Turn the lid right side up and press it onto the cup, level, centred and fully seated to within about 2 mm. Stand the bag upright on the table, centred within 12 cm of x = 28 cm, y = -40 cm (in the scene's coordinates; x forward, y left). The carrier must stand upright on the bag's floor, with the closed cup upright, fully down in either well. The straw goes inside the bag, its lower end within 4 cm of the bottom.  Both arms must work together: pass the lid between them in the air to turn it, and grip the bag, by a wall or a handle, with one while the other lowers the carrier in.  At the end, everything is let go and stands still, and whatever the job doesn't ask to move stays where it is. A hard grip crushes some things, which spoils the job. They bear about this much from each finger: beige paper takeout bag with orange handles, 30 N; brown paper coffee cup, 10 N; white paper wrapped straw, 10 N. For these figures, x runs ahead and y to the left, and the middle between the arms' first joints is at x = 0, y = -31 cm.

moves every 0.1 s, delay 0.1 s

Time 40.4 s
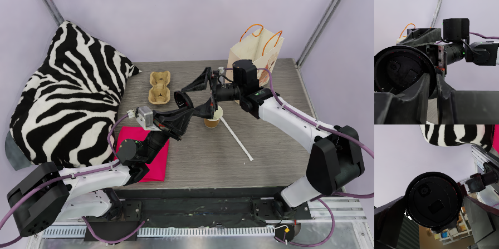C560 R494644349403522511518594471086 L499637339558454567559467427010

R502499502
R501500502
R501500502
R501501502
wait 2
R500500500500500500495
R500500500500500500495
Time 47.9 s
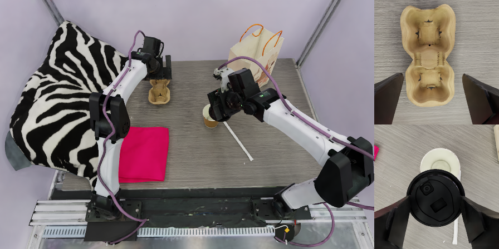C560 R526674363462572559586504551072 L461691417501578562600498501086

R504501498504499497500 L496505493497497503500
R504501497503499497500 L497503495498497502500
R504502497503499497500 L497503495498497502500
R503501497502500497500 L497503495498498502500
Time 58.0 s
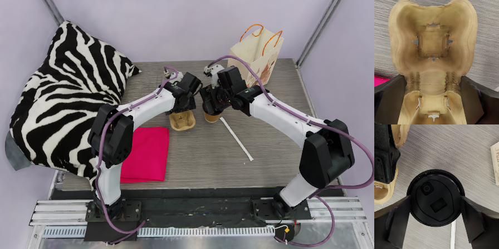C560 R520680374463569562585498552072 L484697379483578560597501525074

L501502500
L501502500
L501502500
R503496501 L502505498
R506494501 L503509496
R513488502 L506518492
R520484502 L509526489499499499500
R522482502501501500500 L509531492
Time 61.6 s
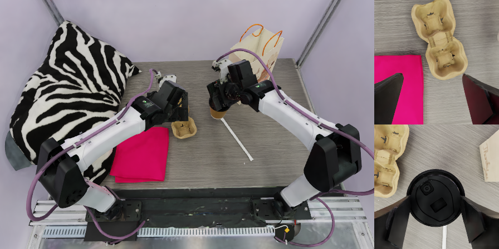C560 R527675375463570562585499552072 L480674357507571570600496494087

R470472498502495501500 L493466463503524501500
R464467498503495502500 L492468462502524501500
R462474497502495501500 L492467461502524501500
R462484496501496501500 L493469460502524502500
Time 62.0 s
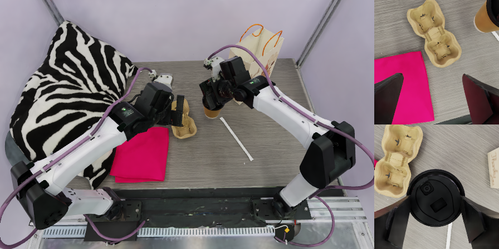C560 R518670374459569559581499558072 L478662349521566572597496476087

R463491495501496500500 L493471461502524502500
R464499496501497500500 L493469461503524502500
R466503498502497501500 L493465461504524501500
R467504500503498502500 L494462462504524500500
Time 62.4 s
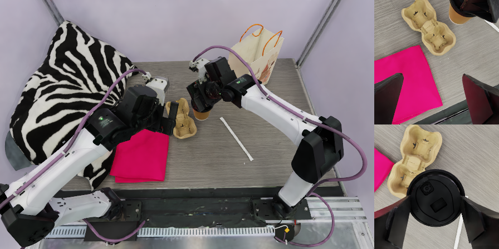C560 R507671371456571555577499564072 L475655339532564570591498460087

R473500503504499502500 L496461465505523499500
R478494506505500503500 L497466468504521499500
R483489508506501504500 L497473472503519500500
R485486509506502505500 L498478475502517500500
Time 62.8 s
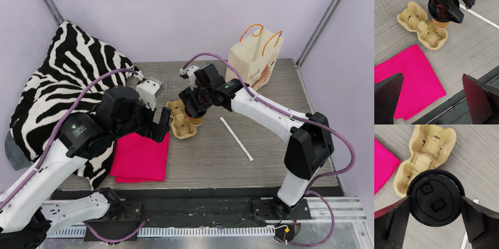C560 R501677369455573551574499567072 L473645331544560567584499446087

R486486509506502505500 L499481479502515500500
R486487507505501504500 L499483482502512499500
R488487507505501504500 L500484484502511499500
R490486507505502503500 L500483485502510498500
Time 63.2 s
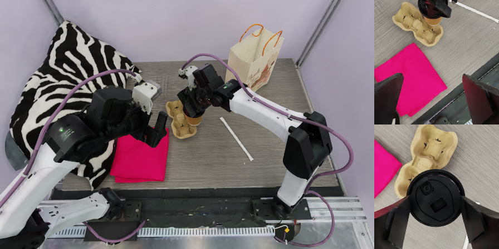C560 R500677370454572552574499567072 L472642327549561563579501439087

R490485507505502504500 L500482486503510498500
R490484507505502504500 L499482486503510498500
R490484507505502504500 L499482486503509498500
R491485506505501503500 L500484488503508498500
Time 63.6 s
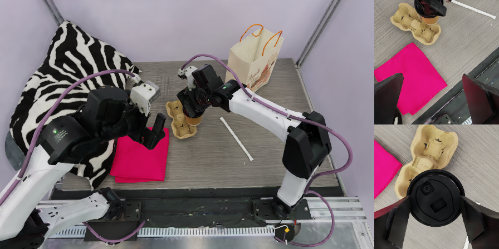C560 R499677370454572552574499567072 L471640325551560561576501435087

R494488506504501503500 L501486489502507498500
R498494504 L501489491502507498500
R501498502 L502489492502506498500
L502488492502506497500
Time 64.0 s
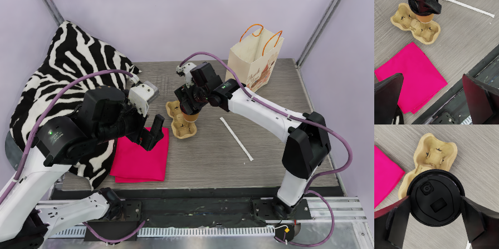C560 R497674371453568555575498566072 L471639324552560561575502434087

L502488493502506497500
L502489493502505497500
L501493495501504498500
L501498498
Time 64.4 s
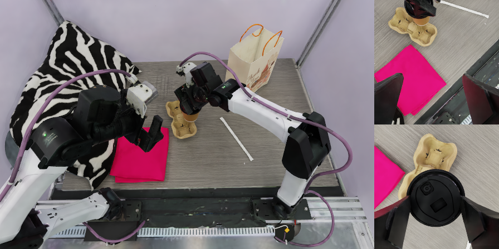C560 R497674371453568555575498566072 L471636323556558560573501431087

hold
L500502501
L500502502
L499501503
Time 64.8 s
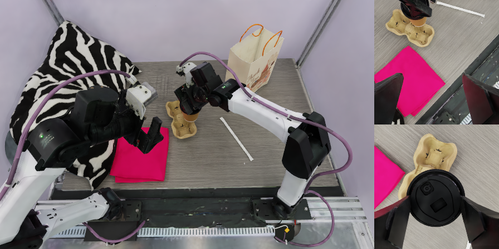C560 R497674371453568555575498566072 L472636322558558558571501429087

L499501503
L499500502
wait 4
R496501503
R492501508
R482501519
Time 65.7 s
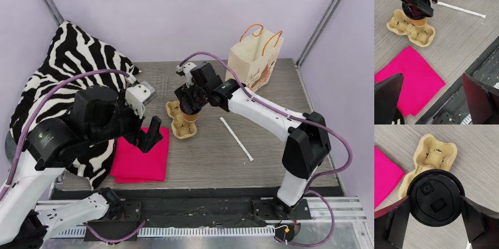C560 R497674372452568556575498566072 L471636322557557559571501430087

R473503528
R478507522
R480512521497499497500
R479512520496499496500
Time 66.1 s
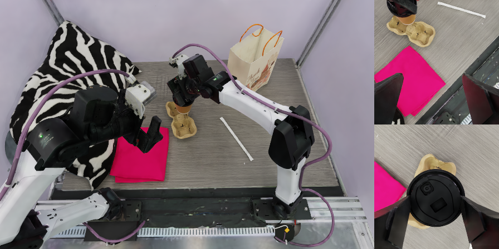C560 R490672380451566557575499566072 L471636322557557559571501430087

R480507519497499497500
R482515516497499497500
R486524510496499496500
R489532506497499497500
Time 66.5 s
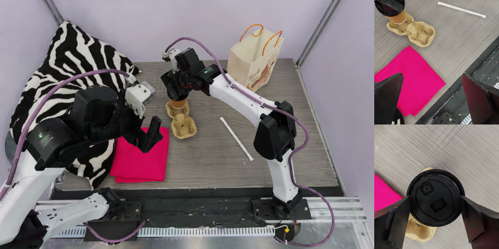C560 R484672387451566557575499566072 L471636322557557559571501430087

R492538503497499497500
R496540498498499498500
R496539499
R495536500
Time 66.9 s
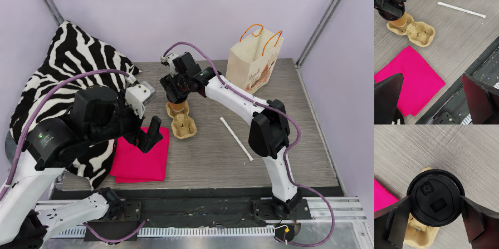C560 R483681388453569555575499566072 L471636322557557559571501430087

R494528501
R493520503
R494519502
R495517500
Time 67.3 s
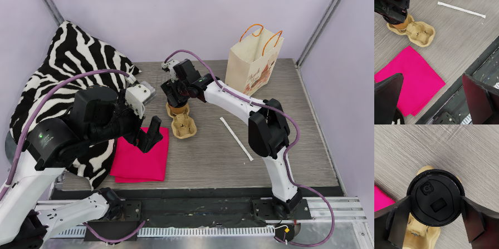C560 R482687389452568556575499566072 L471636322557557559571501430087

R496517499
R497516498
R497516498
R498516497498499498515
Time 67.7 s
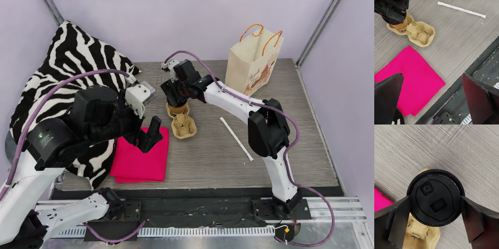C560 R482687389452567556575499566072 L471636322557557559571501430087

R498516497498499498515
R498515497498499498512
R499512497
R499506498
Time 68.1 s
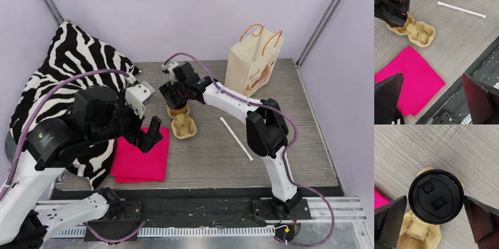C560 R481690389452568555575499566086 L471636322557557559571501430087

hold
R500497501
R501492499
R503487498
R505479493499502499500
R508471488498504499500
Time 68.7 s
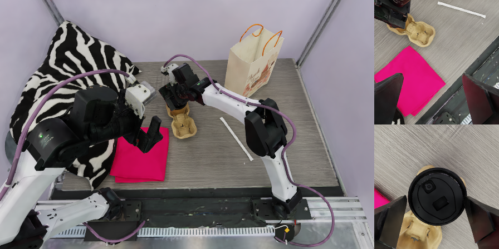C560 R481692388453569555575499566086 L471636322557557559571501430087

R510470481495509497500
R511469476493514497500
R512471473491520496500
R513474472489524496500
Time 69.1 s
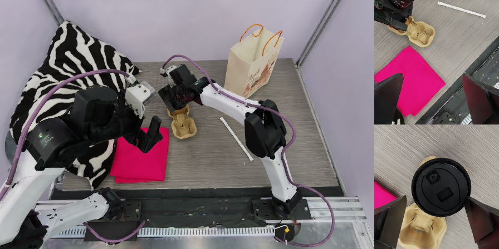C560 R482691384459574553578499563086 L471636322557557559571501430087

R516478472488527495500
R518485473488527494500
R519494479490522494500
R519507483491518493500
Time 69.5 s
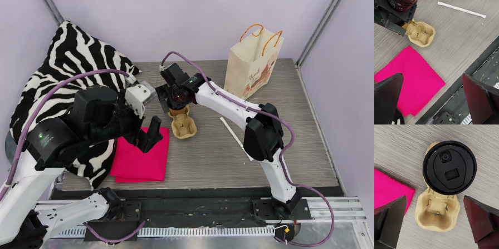C560 R482685376470580553588502547086 L471636322557557559571501430087

R517514487492515493500
R515514491493513494500
R511510492495511495500
R509503495497509496500
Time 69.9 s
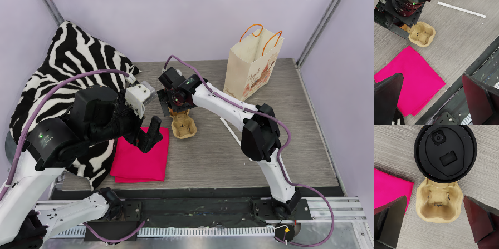C560 R485690372480585549593501537086 L471636322557557559571501430087

R508500497499507497500
R507501498500505497500
R508503499500505497500
R508506499500504497500
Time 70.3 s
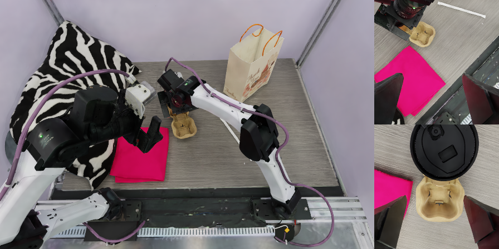C560 R485691371482586548594501534086 L471636322557557559571501430087

R508506499499504497500
R507504499500504498500
R506500500500504498500
R506500501500504498500
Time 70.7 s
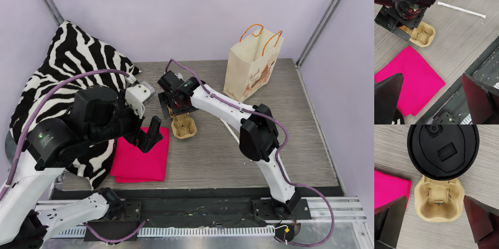C560 R486693371483586548594500533086 L471636322557557559571501430087

R506499501500504498500
R506499501500503498500
R506499500500503498500
R505499500
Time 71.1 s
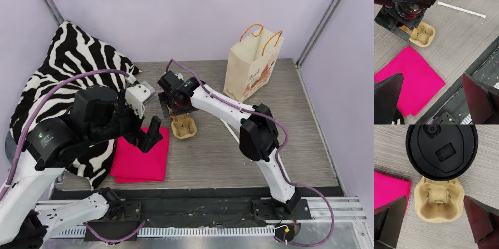C560 R486693371484586548595500532086 L471636322557557559571501430087

R504499499
R503499500
R501498500
R500498501
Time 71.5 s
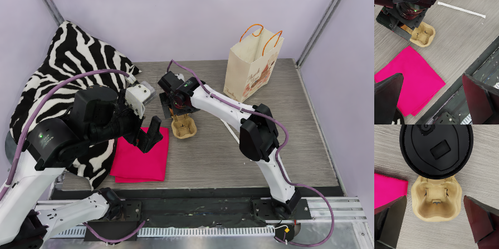C560 R487693371486587548595498530086 L471636322557557559571501430087

R499498501
hold
hold
hold
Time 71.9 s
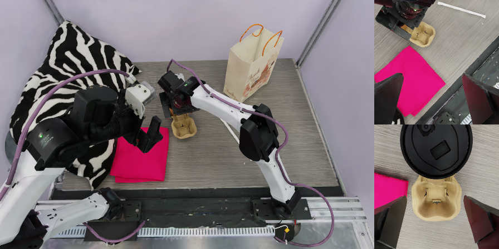C560 R487693371486586548595498530086 L471636322557557559571501430087

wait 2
R499506503
R498512506
R496523512
R494529515
R493526515
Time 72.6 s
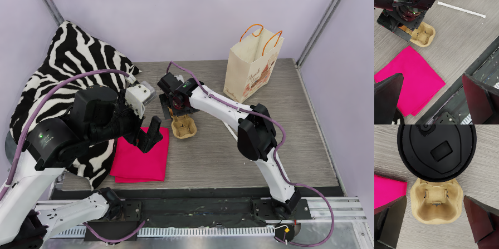C560 R487697371487587547595497530086 L471636322557557559571501430087

R495523514502500502500
R497518513502500503500
R499516511502500502500
R501518508
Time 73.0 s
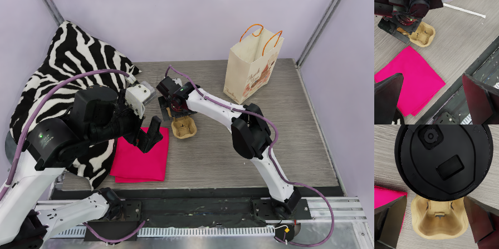C560 R485703374487587548596498529086 L471636322557557559571501430087

R502520505
R503519504
R503518504
R503514504
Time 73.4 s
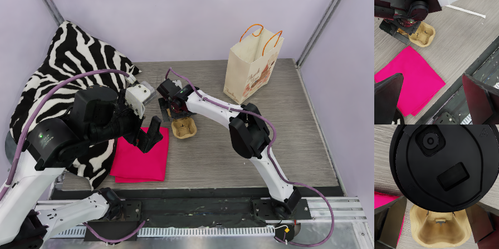C560 R484707375487587548596498529086 L471636322557557559571501430087

R504514504
R504515503
R505514503
R505513502
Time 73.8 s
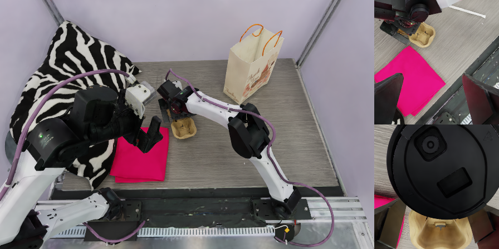C560 R484708375486586549596499529086 L471636322557557559571501430087

R505511502
R505510502
R505509502
R505509502
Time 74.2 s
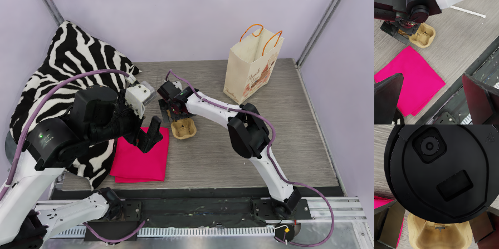C560 R484709375486586549596499529086 L471636322557557559571501430087

R504508501
R502505501
hold
R498499500
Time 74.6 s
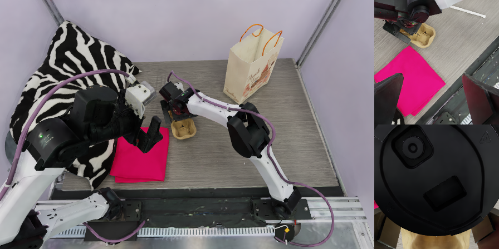C560 R486711376487586549596498529086 L471636322557557559571501430087

R498499499
R499499498
R499499498
hold
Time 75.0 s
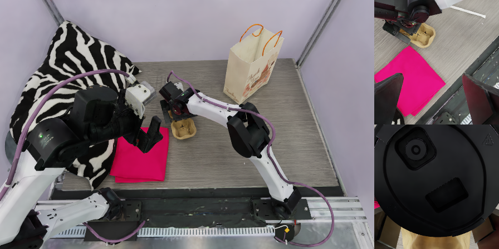C560 R485711376487586549596498529086 L471636322557557559571501430087

hold
R500499499500500501492
R500499499500500500492
R500499500500500500484
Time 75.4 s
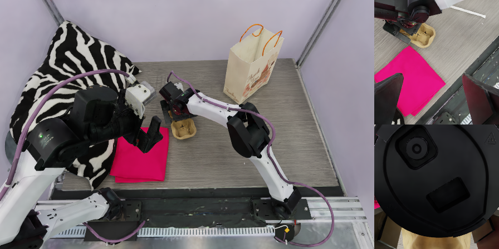C560 R485712376486586548595498530083 L471636322557557559571501430087

R499497500501500501484
R499497500501500501492
R499497500501500501492
R500491500501500500492
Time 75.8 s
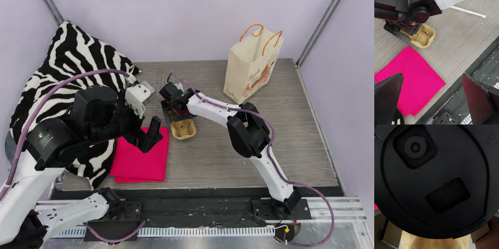C560 R485712376486587548595498530081 L471636322557557559571501430087

R500485500
R500470500
R501456499
R513450496501502501490
R526450492501504501490
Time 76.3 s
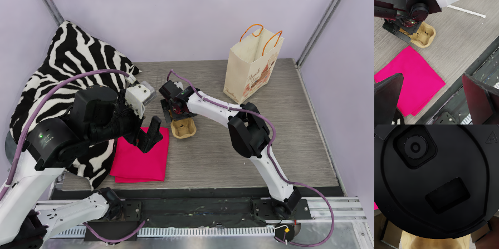C560 R485708376487587548595498530081 L471636322557557559571501430087

R526461491500504501490
R534470491500506501490
R538481491501507501490
R546491486500508500490
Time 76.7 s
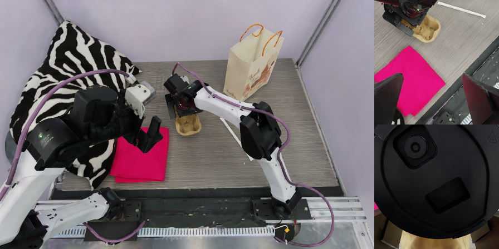C560 R493700373488587548596498527081 L471636322557557559571501430087

R535487492502508502490
R531481498505508505490
R530480499506509506490
R538484495505510505490
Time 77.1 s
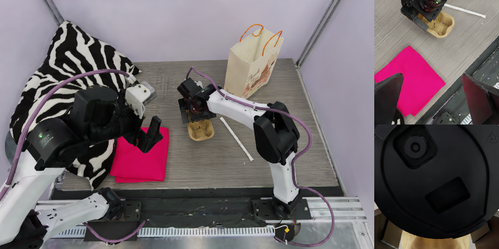C560 R507701367494589546597496522081 L471636322557557559571501430087

R531484498505509504490
R531485499505509504490
R532487497505508504490
R539489493504509503490
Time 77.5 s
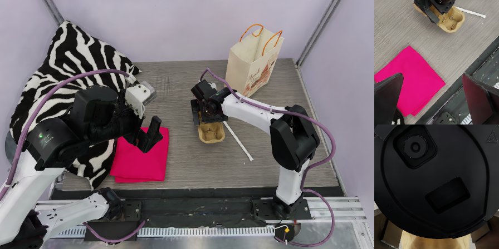C560 R519700364496588547599496516081 L471636322557557559571501430087

R533488496504508503490
R531487498504508503490
R532489497504508503490
R539492492503508502490
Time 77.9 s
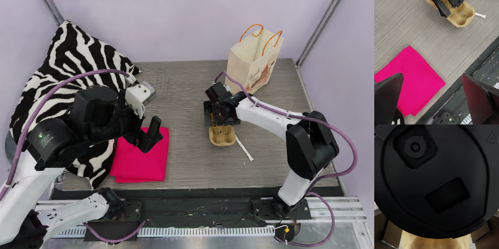C560 R530700361499588547600497508081 L471636322557557559571501430087

R534491494503507502490
R533490497503506503490
R533491498503505502490
R540494496503505502490
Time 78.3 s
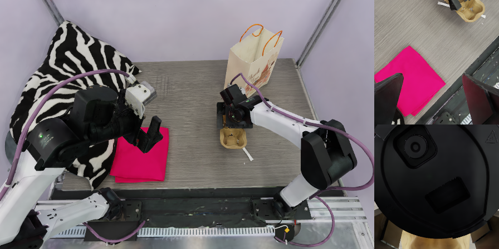C560 R543699358502588548600498499081 L471636322557557559571501430087

R534494497503504501490
R534493501503502501490
R534492505503501501490
R540494505503502501490
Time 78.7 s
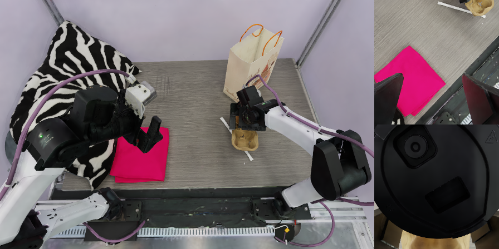C560 R555699356505588548600498493081 L471636322557557559571501430087

R534494504
R533494505503500500490
R534494507503499500490
R540495507503500500490
